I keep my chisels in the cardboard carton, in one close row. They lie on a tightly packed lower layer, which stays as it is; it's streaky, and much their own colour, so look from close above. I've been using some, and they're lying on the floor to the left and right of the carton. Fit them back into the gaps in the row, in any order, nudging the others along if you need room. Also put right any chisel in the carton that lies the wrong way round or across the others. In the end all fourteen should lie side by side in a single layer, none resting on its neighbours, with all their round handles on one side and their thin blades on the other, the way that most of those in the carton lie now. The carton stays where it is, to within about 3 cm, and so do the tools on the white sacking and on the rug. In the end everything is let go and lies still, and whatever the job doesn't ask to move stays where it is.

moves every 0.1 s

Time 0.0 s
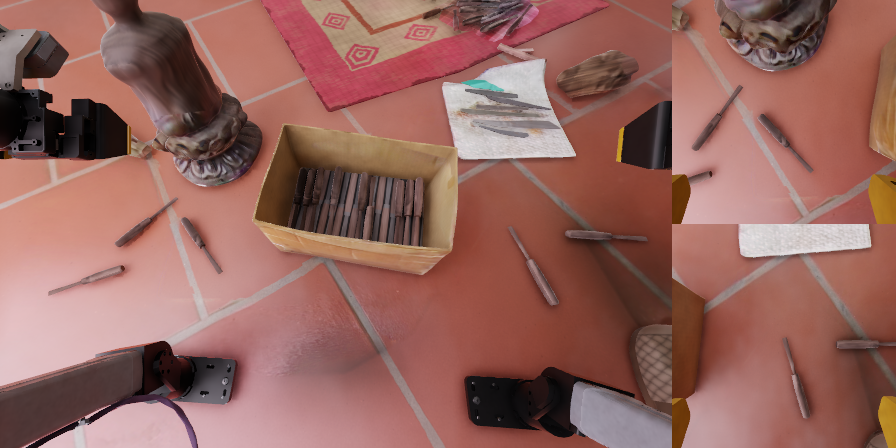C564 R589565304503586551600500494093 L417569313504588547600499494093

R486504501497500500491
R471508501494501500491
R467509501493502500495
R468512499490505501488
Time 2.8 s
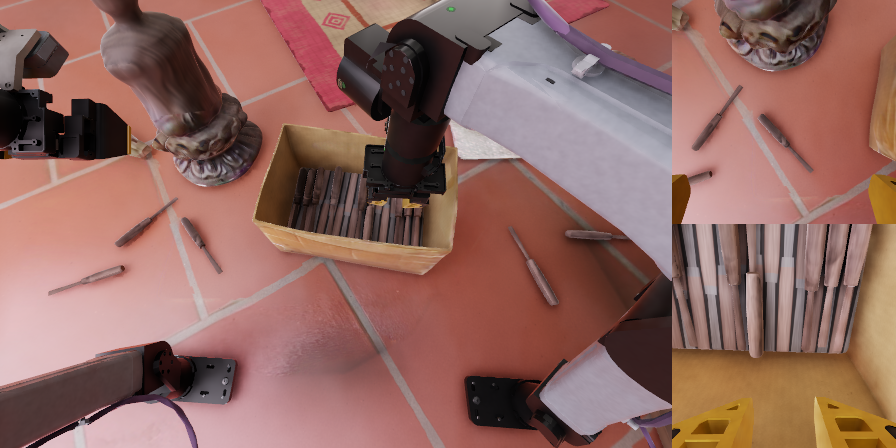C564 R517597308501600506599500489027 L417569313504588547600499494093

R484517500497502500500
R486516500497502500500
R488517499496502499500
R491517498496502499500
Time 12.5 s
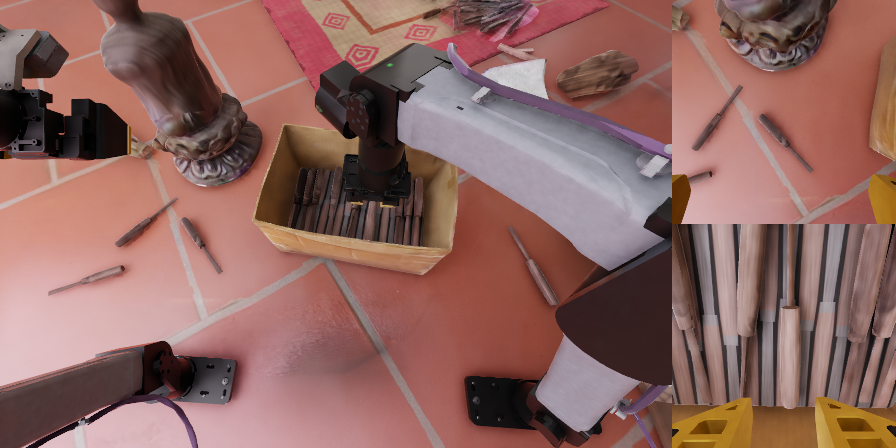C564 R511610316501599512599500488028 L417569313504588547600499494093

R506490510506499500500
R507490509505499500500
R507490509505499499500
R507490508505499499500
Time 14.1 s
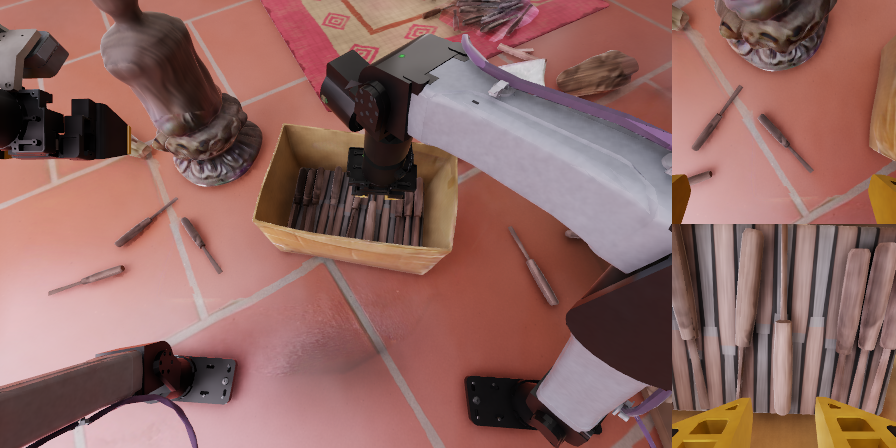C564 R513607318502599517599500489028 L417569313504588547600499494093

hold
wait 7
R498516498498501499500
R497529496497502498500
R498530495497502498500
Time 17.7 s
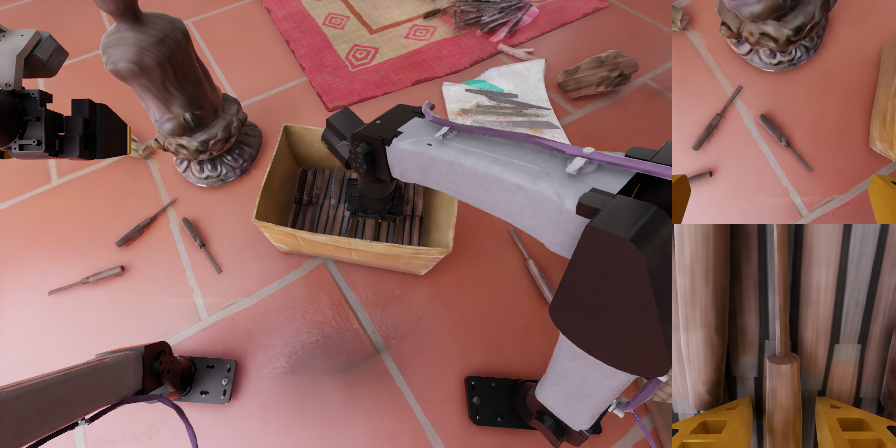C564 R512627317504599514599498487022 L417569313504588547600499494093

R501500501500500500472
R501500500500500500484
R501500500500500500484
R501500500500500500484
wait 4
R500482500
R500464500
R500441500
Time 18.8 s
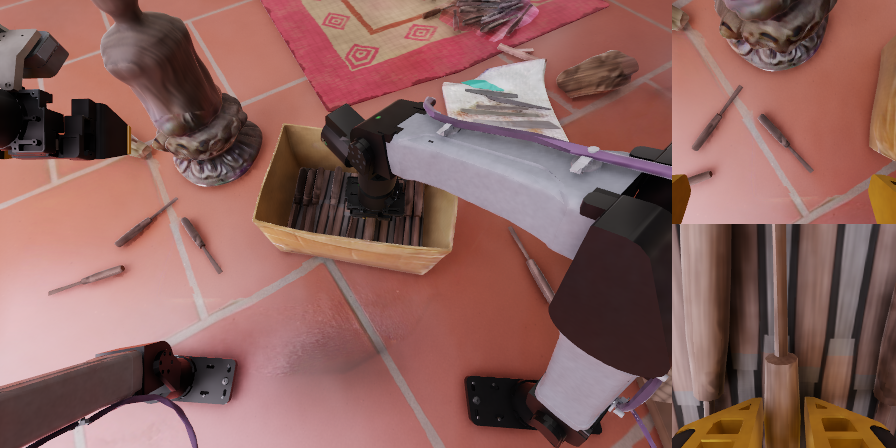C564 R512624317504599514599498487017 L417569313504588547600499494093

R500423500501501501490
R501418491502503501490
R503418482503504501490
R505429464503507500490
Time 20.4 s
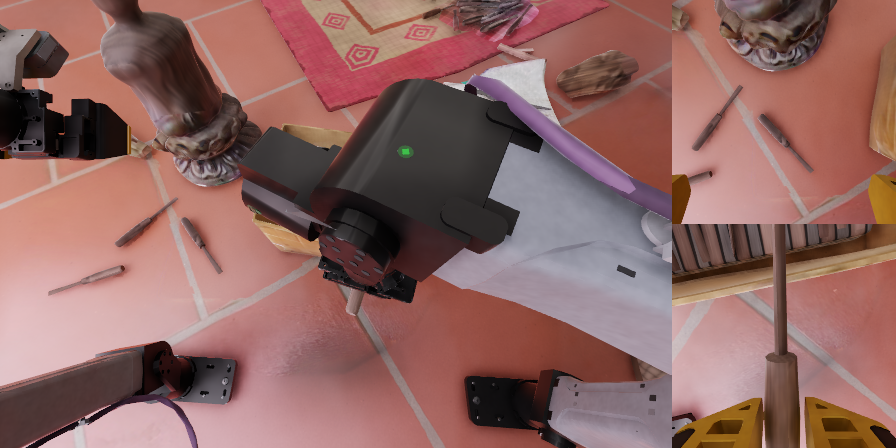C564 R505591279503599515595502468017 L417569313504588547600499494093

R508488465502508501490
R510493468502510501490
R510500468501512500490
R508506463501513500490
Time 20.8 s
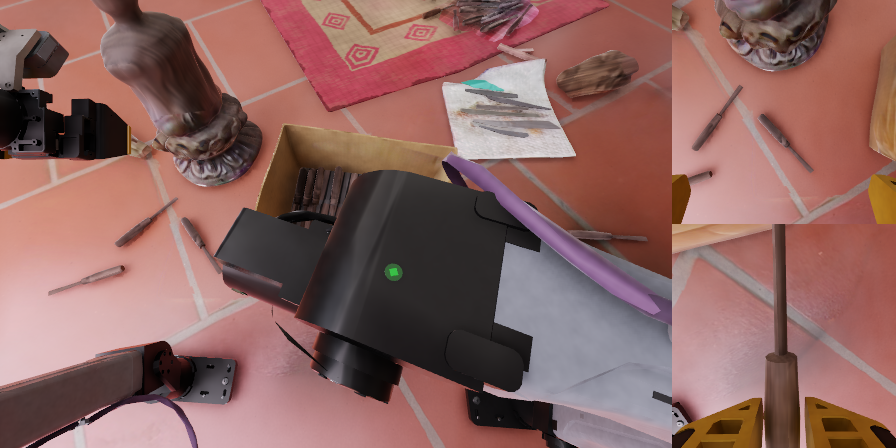C564 R505592267506599513593500462017 L417569313504588547600499494093

R504501472502510501490
R503509483502511502490
R502517491502512503490
R502528491502513501490
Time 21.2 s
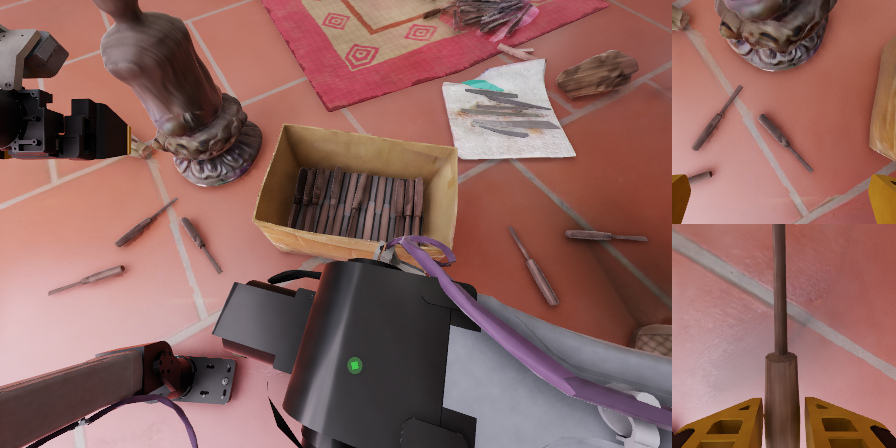C564 R506601258512599512588495453017 L417569313504588547600499494093

R499517493502510503490
R495517499502508505490
R495523505502508504490
R497533506502508503490
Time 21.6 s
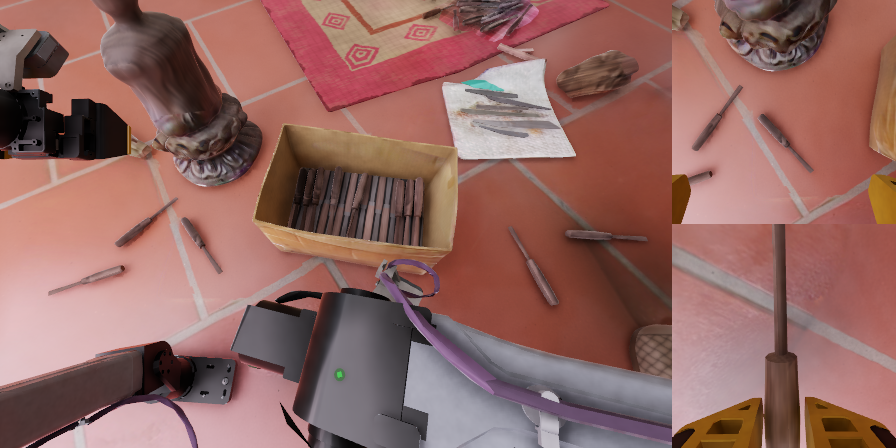C564 R506611257513598512585495447017 L417569313504588547600499494093

R497524506502507503490
R495526508502507503490
R494530511501508503490
R497536512501508502490
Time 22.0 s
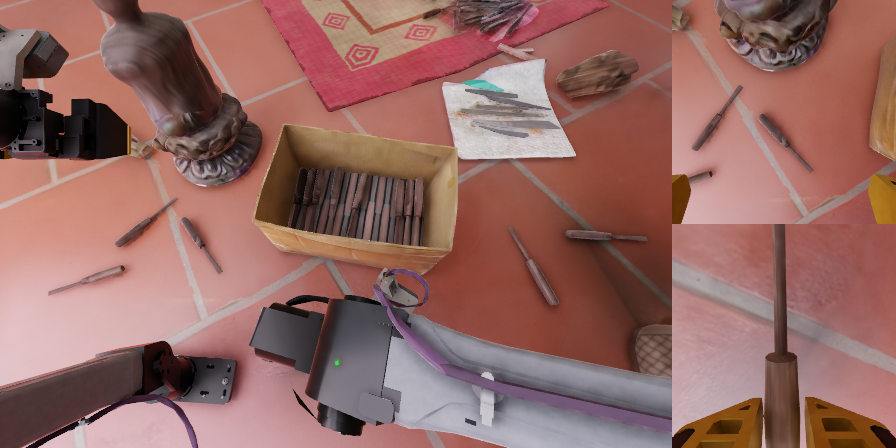C564 R506622258513599511582496442017 L417569313504588547600499494093

R497529510501507501490
R495524508501506502490
R494519508501505503490
R497519508501505502490
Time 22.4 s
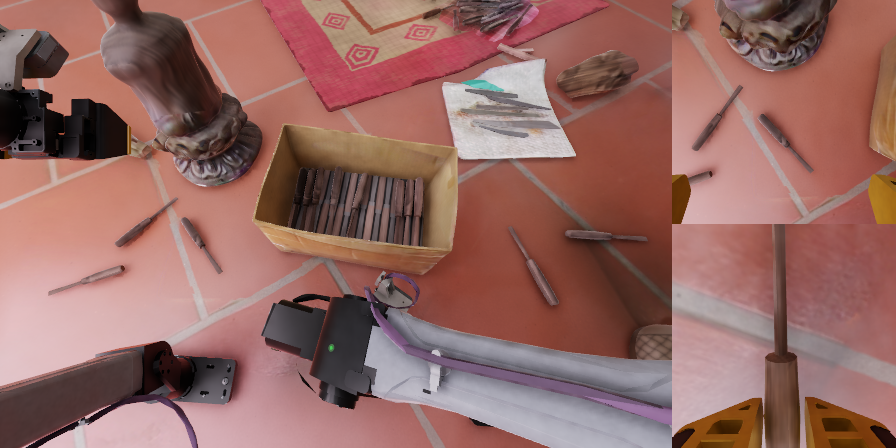C564 R506630259513599511579497439017 L417569313504588547600499494093

R499516507501505501490
R498513506501504501490
R499510505501504501490
R500508505500504500490
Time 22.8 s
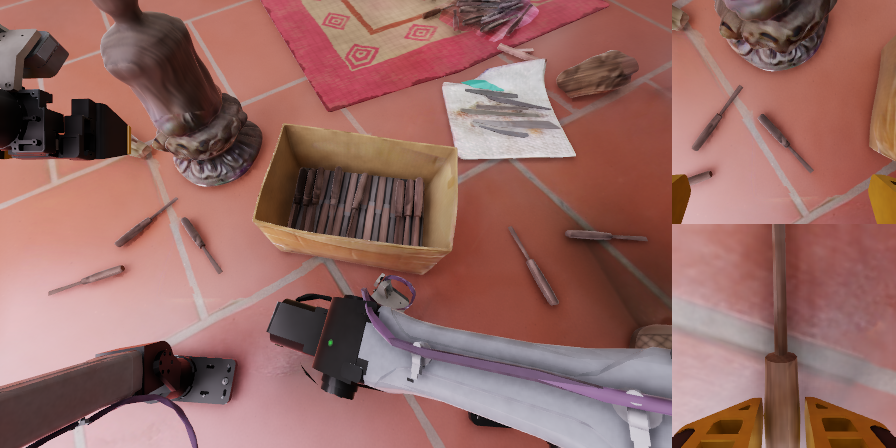C564 R505635260512599511578498437017 L417569313504588547600499494093

R501507505500504500490
R501508505500503499490
R502508504500503499490
R503505503
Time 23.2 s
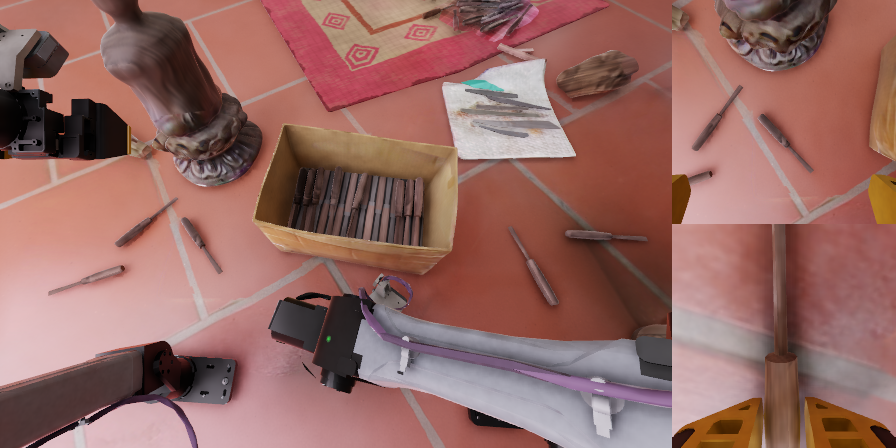C564 R504638261512599511577498436017 L417569313504588547600499494093

R503502503
R503499502
R503499502
R504499502
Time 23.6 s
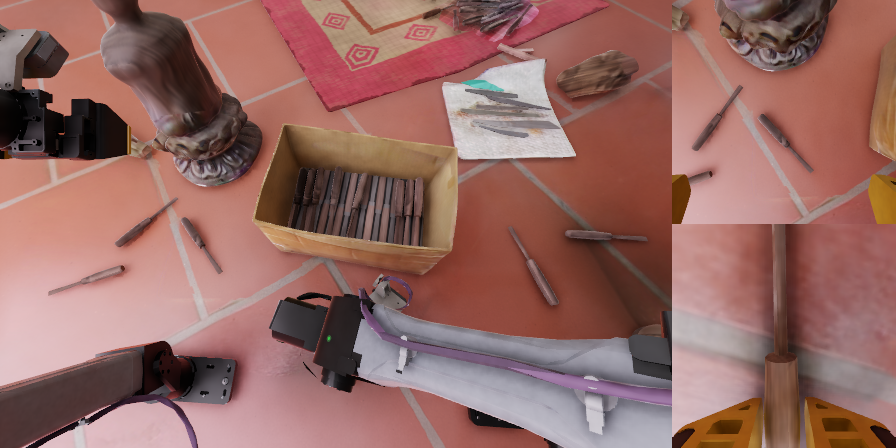C564 R504639261511599511576499435017 L417569313504588547600499494093

R504499502
R504499502
R503499501
R503499500
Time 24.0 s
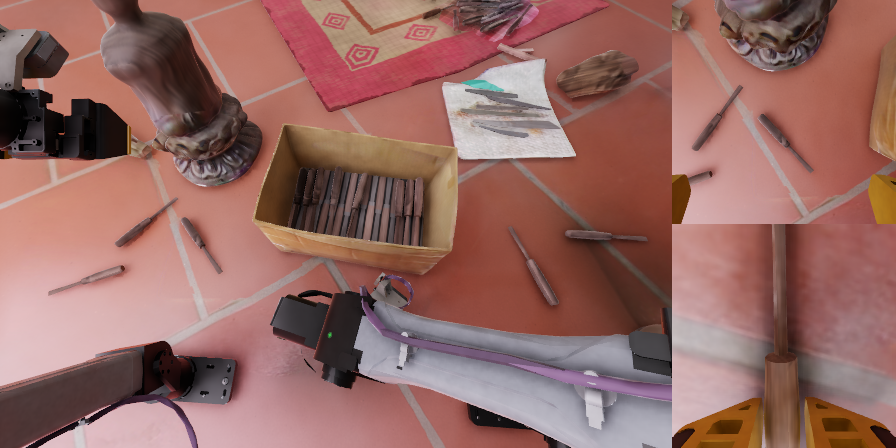C564 R505639262511599511575499434017 L417569313504588547600499494093

R503499499
R503499499
R502499499
R502499499
hold
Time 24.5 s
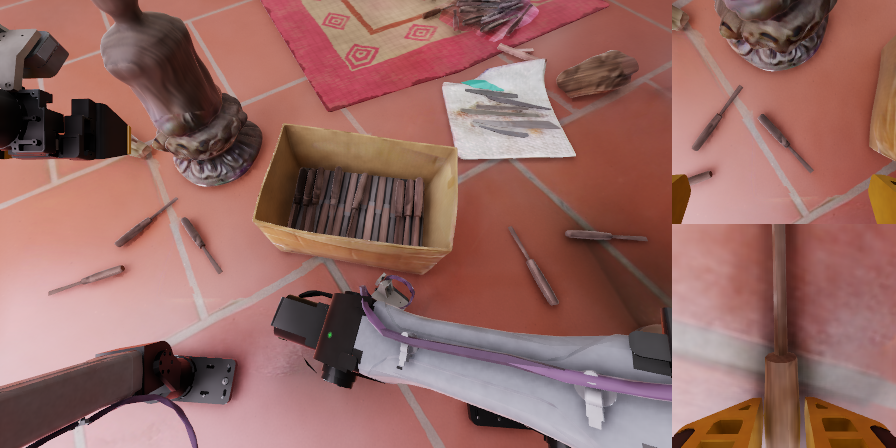C564 R505639262513599511575498434017 L417569313504588547600499494093

hold
hold
R499499501500500501514
R498499501500500501508
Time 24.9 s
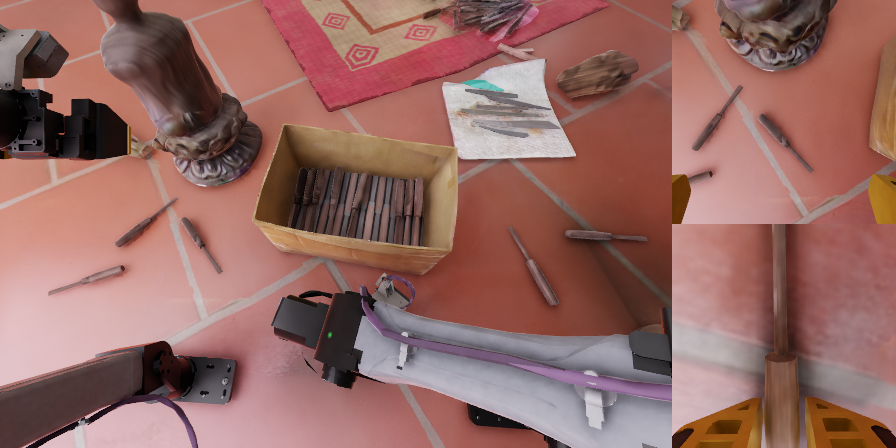C564 R506639262513599511575497434022 L417569313504588547600499494093

R498499501500500501506
hold
hold
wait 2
R498492500498500503508
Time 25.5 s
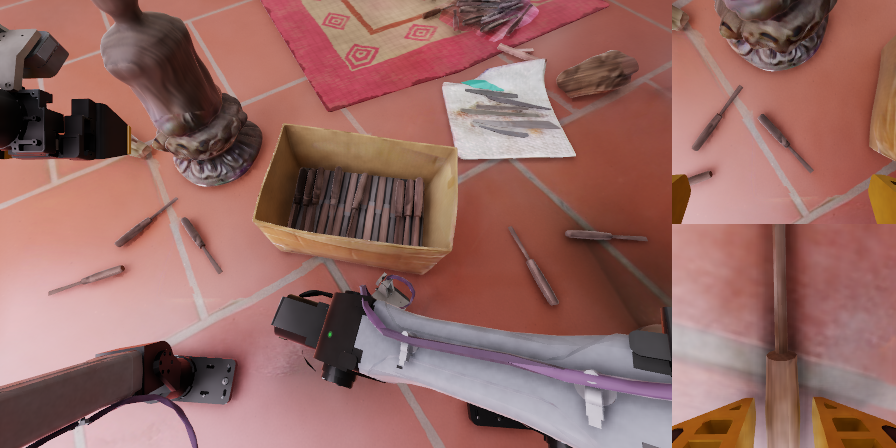C564 R506639262513599511575497434026 L417569313504588547600499494093

R498485500495500506508
R498476499492500508515
R496468497490498511511
R494467495492497510506
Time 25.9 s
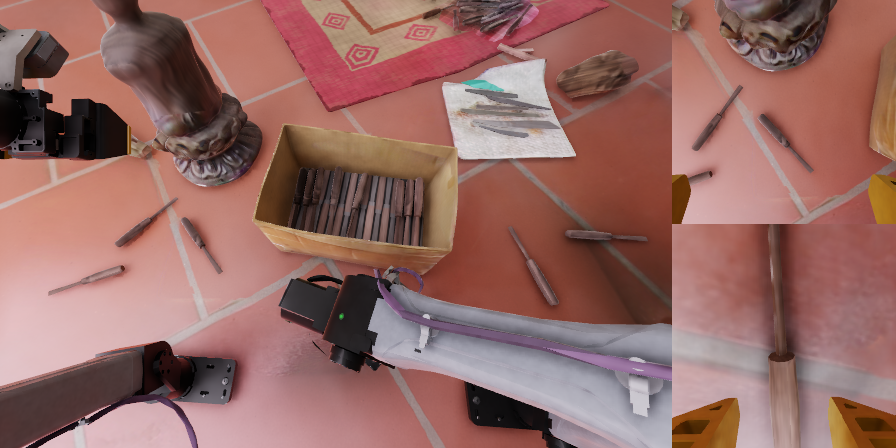C564 R506635263509600505573497431042 L417569313504588547600499494093

R494471494494496507500
R496479493496490504500
R497483494497484503500
R498486495498472503500
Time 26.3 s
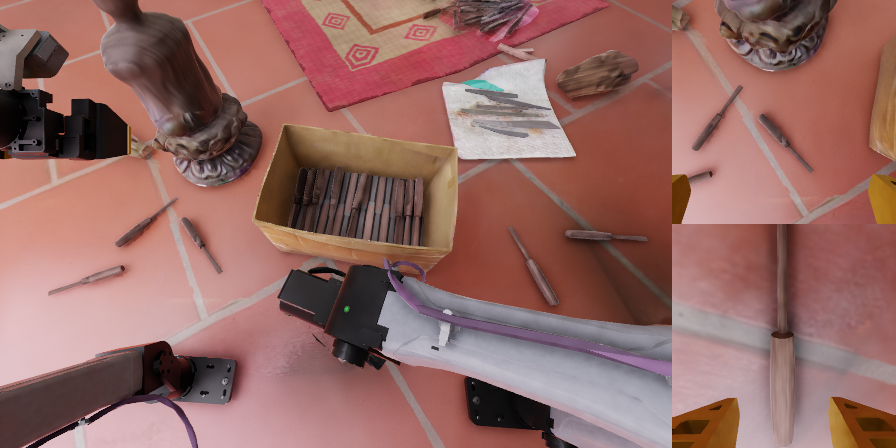C564 R506631263507600502576496435042 L417569313504588547600499494093

R496487497498462504500
R495488497498445505500
R494488498498431505500
R494488498498422505500
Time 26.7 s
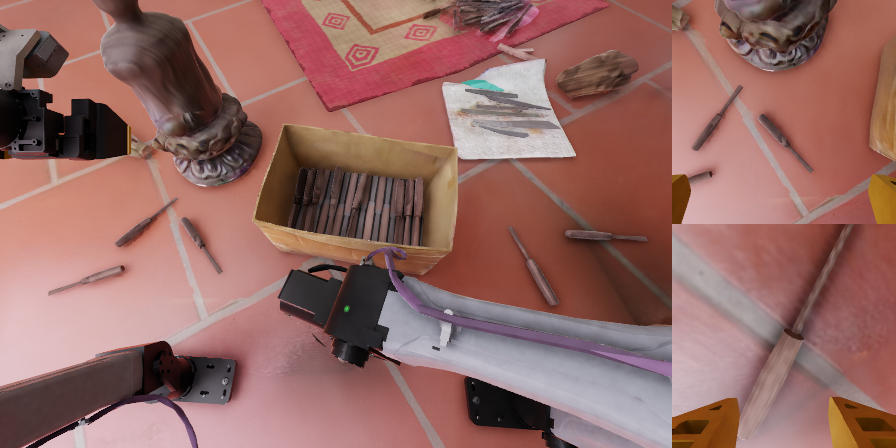C564 R506630262507600502598494481042 L417569313504588547600499494093

R494488498498417505500
R493488499498415505500
R493488499498414505500
R492489499498413505500
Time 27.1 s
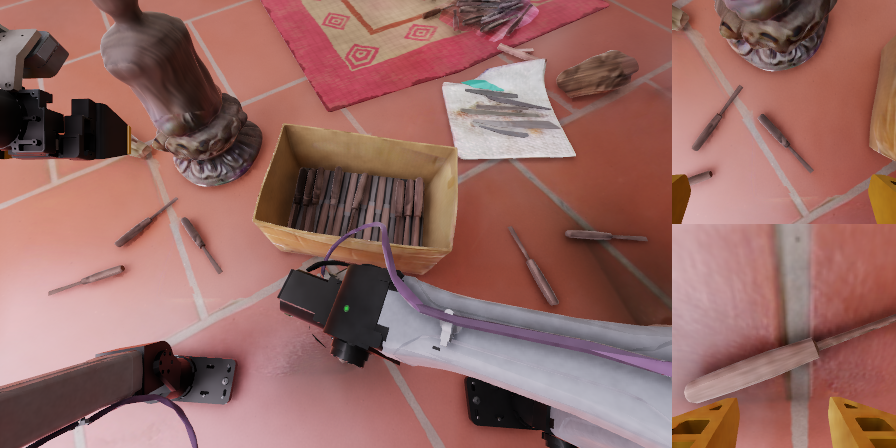C564 R507630261505600501583495556042 L417569313504588547600499494093

R492490499498412505500
R492490499498412505500
R491489499498412505500
R491490499498412505500
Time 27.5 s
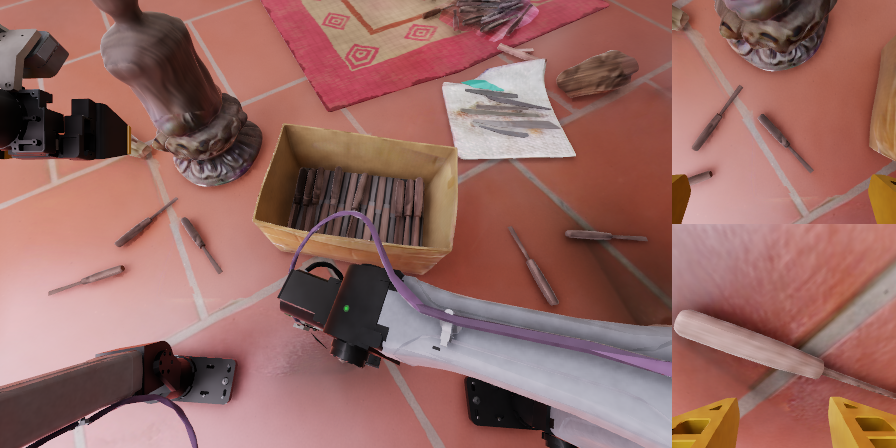C564 R508630261504600499517500599042 L417569313504588547600499494093

R491490499498412506500
R491490499499421506500
R491490498499430506500
R492488499496450511500
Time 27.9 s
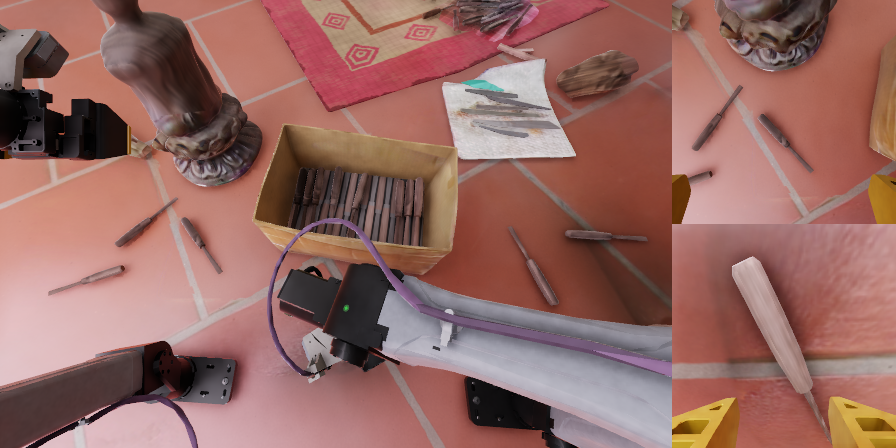C564 R508630261504600497449505586042 L417569313504588547600499494093

R492486500492466517500
R493485500488478521500
R494487498486483523500
R492489494484485523500
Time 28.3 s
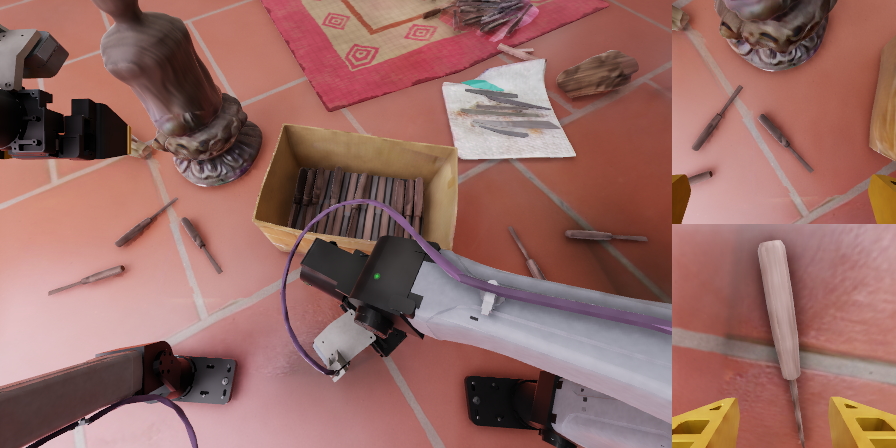C564 R510627264493599487434505575042 L417569313504588547600499494093

R489489492483485524500
R487490492488488520500
R487491491492490516500
R487492490496492512500
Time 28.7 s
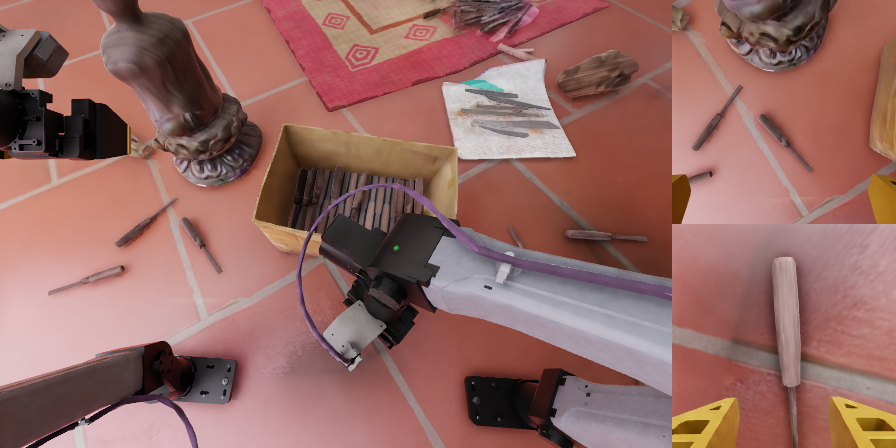C564 R510626264484595475428506569042 L417569313504588547600499494093

R489493492498494510500
R490494494499496509500
R491494494499496509500
R492494495499497508500
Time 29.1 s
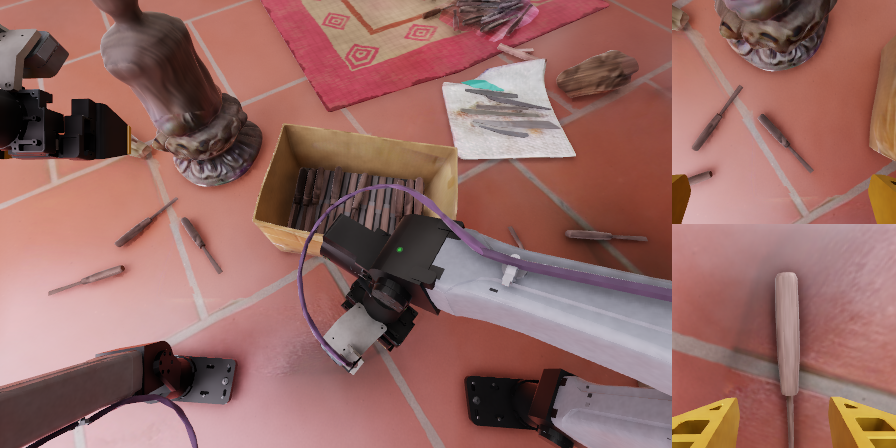C564 R509625263480594473426504567042 L417569313504588547600499494093

R494496497500498505500
R496498498
hold
hold
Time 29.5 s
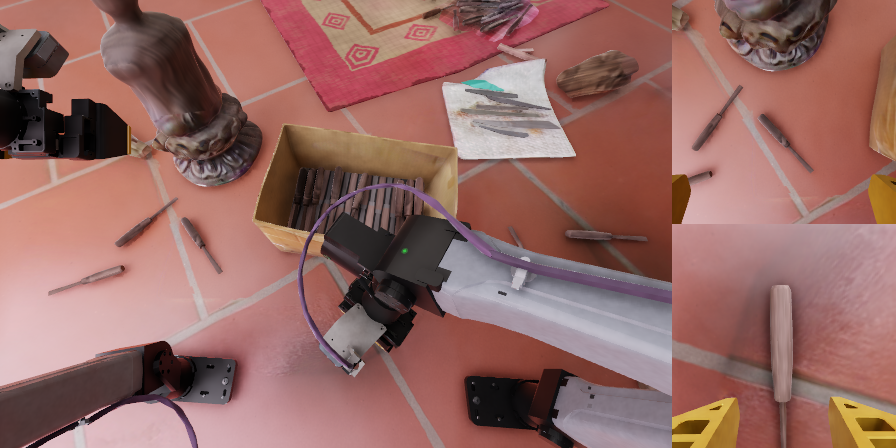C564 R507624262477593473425501567042 L417569313504588547600499494093

hold
hold
R500512500
R500522500
R500527500
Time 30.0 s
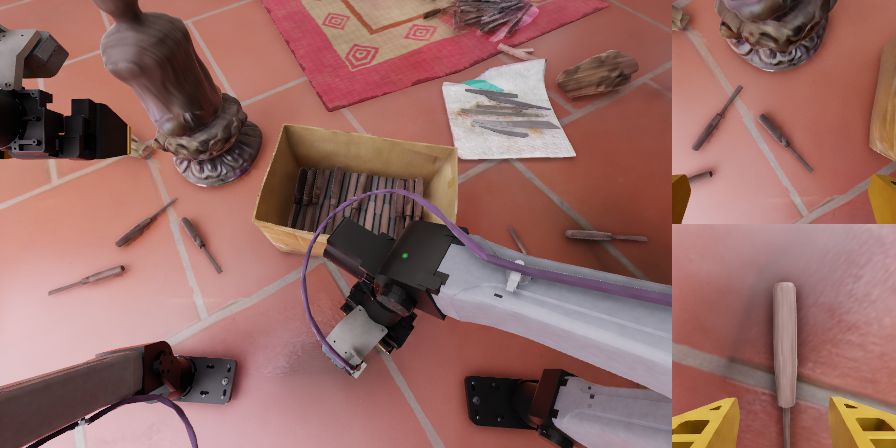C564 R508626262477593473425501567042 L417569313504588547600499494093

R498526501
R496520502
R497520502
R497520501
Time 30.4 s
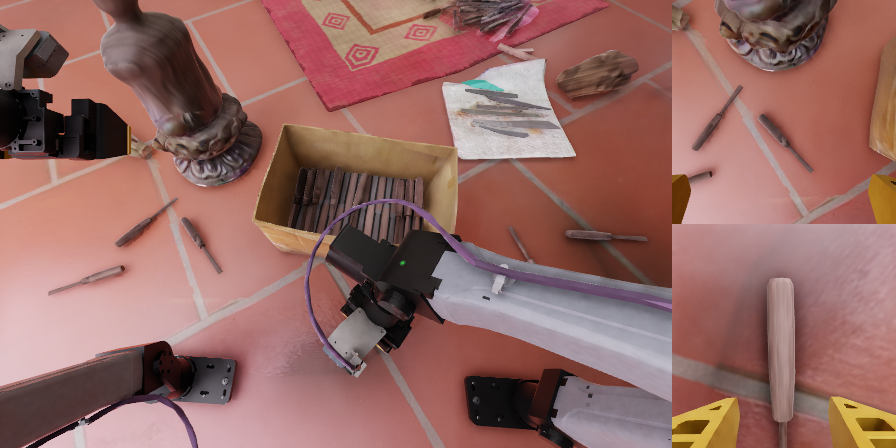C564 R507631262475593474425499567042 L417569313504588547600499494093

R499520500
R500520500498500498500
R500519500
R500516500
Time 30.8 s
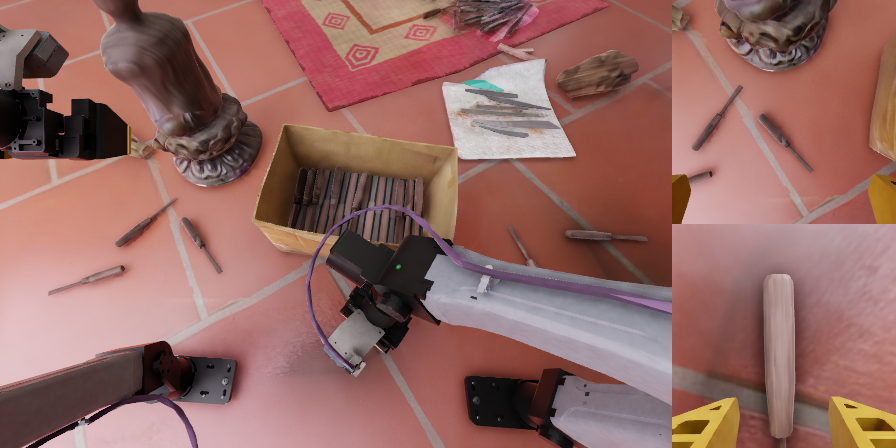C564 R507635262475593474425499566042 L417569313504588547600499494093

R500515500498500497500
R501516500499500497500
R501514500498500497500
R502513499498500497500
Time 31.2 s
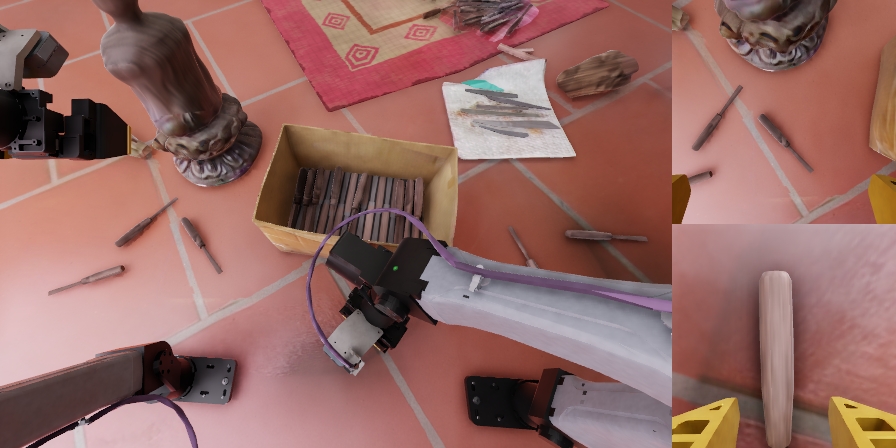C564 R507637262475593474425499566042 L417569313504588547600499494093

R502511499498500497500
R502510499499500497500
R502510499498500497500
R503510499498500497500
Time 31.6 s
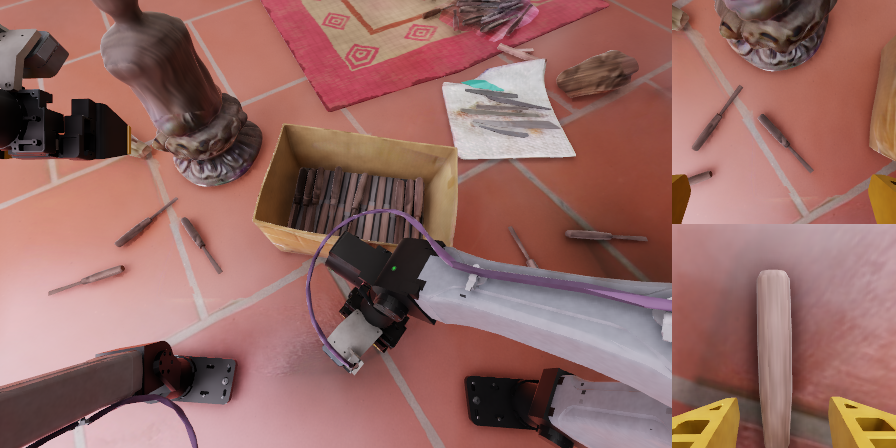C564 R507637262475593474425499566042 L417569313504588547600499494093

R502508499499500497500
R501504500
hold
R501501500500500500460
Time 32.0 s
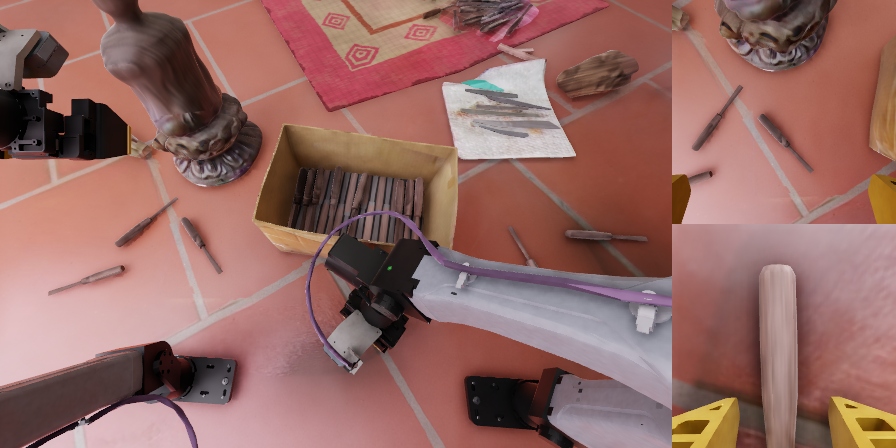C564 R507639262477593472425501566031 L417569313504588547600499494093

R501501500500500500460
R501500500500500500480
R501500500500500500484
R501500500500500500484
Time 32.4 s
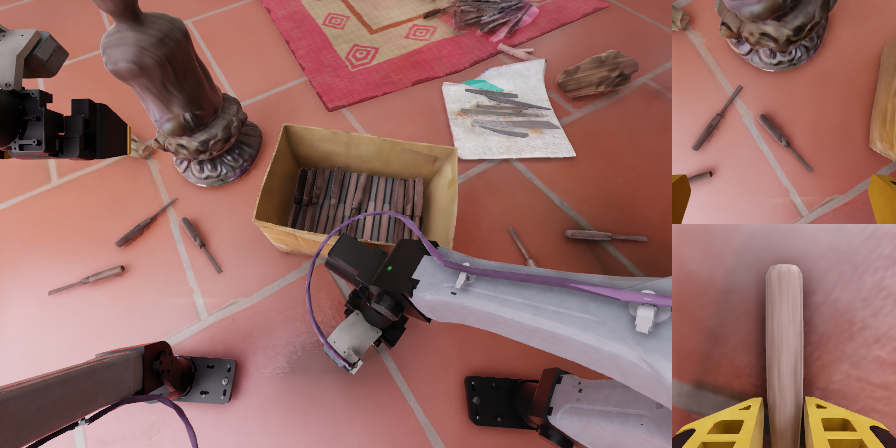C564 R507639262477593472425501566016 L417569313504588547600499494093

R501500500500500500484
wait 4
R501482501500503500490
R501464502500507500490
R502450505500515500490
R500437510500522501490
R500438515501528502490
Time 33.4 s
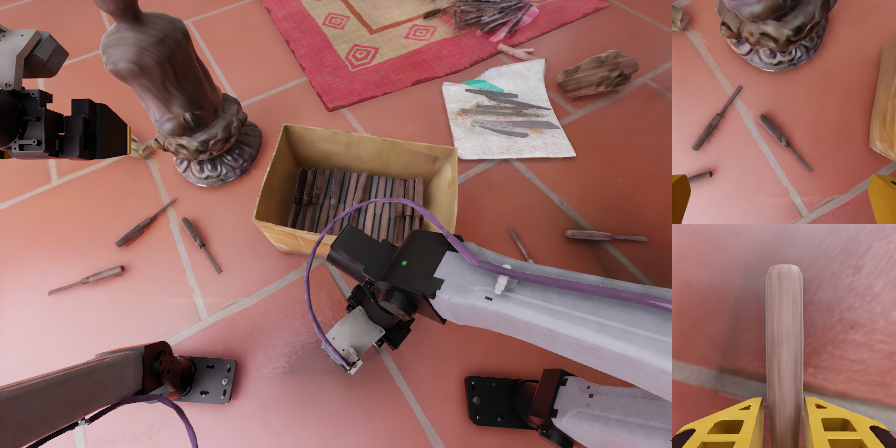C564 R508631262475593474430501571016 L417569313504588547600499494093

R504445516499531500490
R507450515498532499490
R507451516499532499490
R506450517500533500490
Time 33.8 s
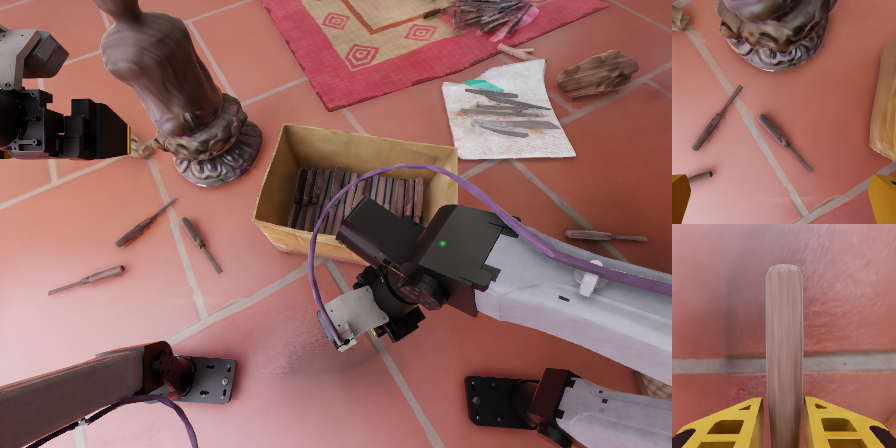C564 R508617266468593481454502589016 L417569313504588547600499494093

R506448518501533501490
R506448518501533501490
R506448519501533501490
R507449518502534501490
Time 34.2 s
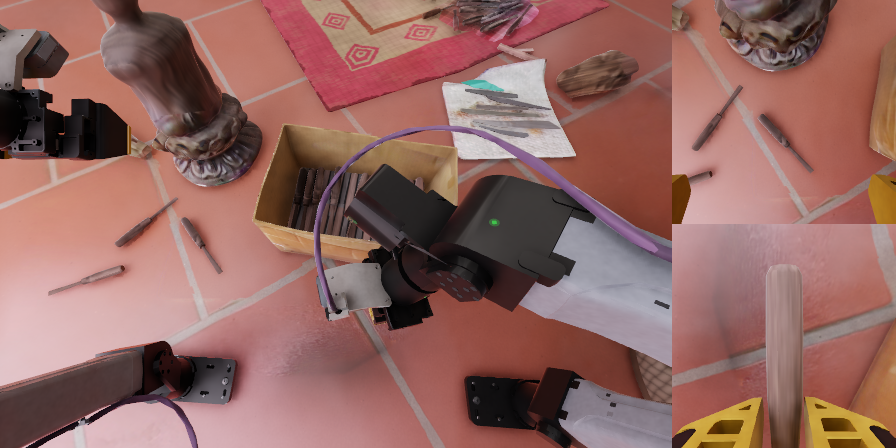C564 R509606270464593490480503598016 L417569313504588547600499494093

R508449518502534501490
R509449519502534502490
R510449520503534502490
R511451522503535502490
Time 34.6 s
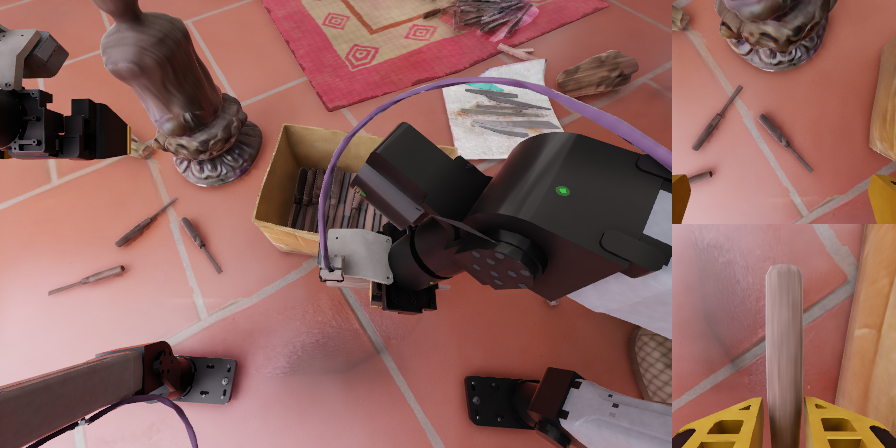C564 R509595275464593500508503600016 L417569313504588547600499494093

R511453522504535502490
R512456524504535502490
R512459526504534502490
R513463529503534502490
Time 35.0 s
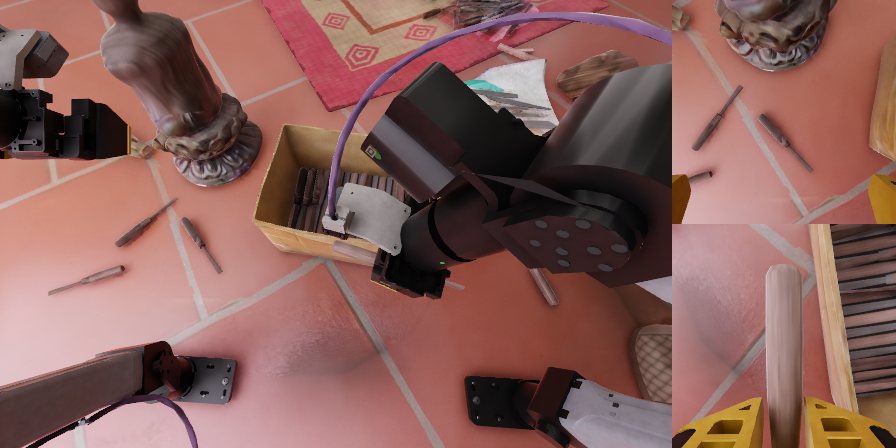C564 R511586279464593510532502595016 L417569313504588547600499494093

R512468532503535501490
R512474534503535501490
R512477534503534501490
R513478537504534501490
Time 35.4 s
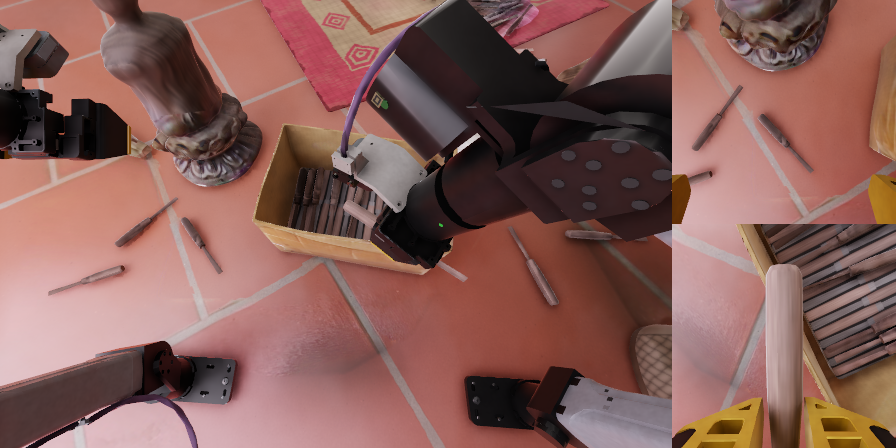C564 R513580288470593521560502580016 L417569313504588547600499494093

R513477539505534501490
R513480541505534501490
R514483542505534501490
R515486544505535501490
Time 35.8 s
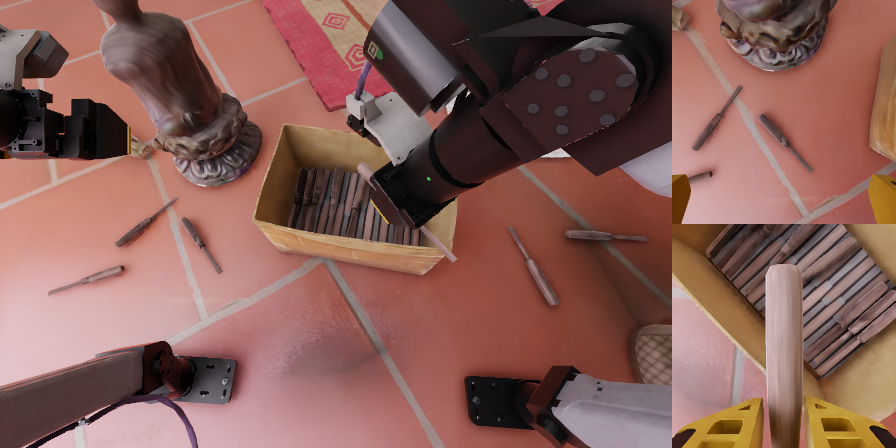C564 R515578299478593528580501560016 L417569313504588547600499494093

R516488545506534501490
R515492545507534501490
R516495544507534501490
R515501544507534501490
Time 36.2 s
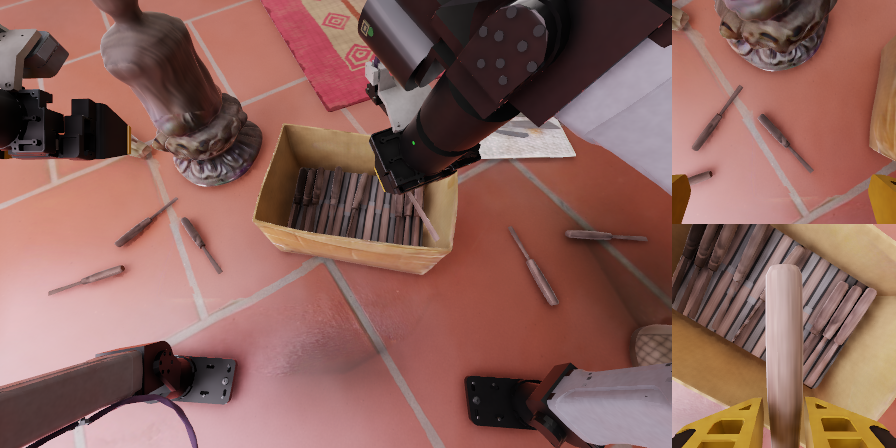C564 R518580309488594532594500535016 L417569313504588547600499494093

R514506545508534501490
R511514541509531501490
R508520538511528501490
R507525533511525501490
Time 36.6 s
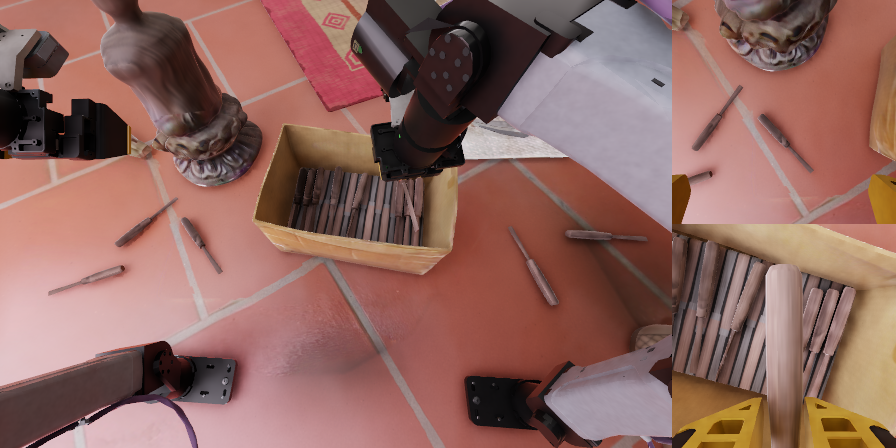C564 R520587316498594534599498513016 L417569313504588547600499494093

R506531528510521501490
R505532525510518502490
R503531523510515502490
R502518523511512502490
